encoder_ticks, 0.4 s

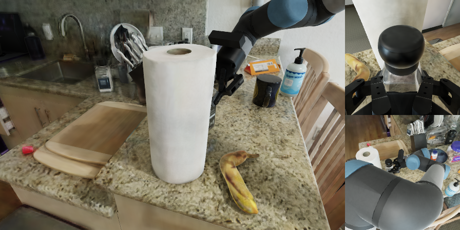R joints -182 -59 94 -97 -41 235, 567 299 130, -28 77 -58, 94 34 0, 50. Camera 156 602 384, 76 -38 -52, -46 -89 -2
-25,1376,3113,946,1583,4724,50

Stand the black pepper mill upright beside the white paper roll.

-15,1415,3108,932,1579,4705,12
